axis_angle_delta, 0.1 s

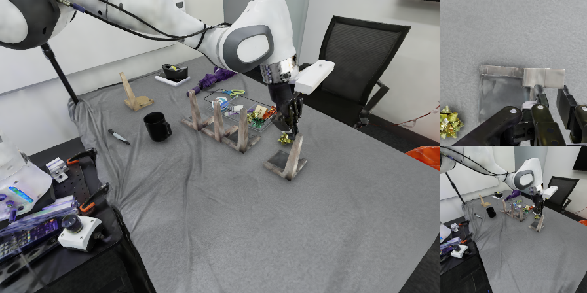R 706 -417 190, 11 -32 -94, -97 -24 -3, 17. Camera 263 -713 611, 40 62 -68, 81 -59 -6

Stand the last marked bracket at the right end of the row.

position: 0.4 0.0 -1.8; rotation: 0.98 0.03 0.18 2.3; gripper: 0.0
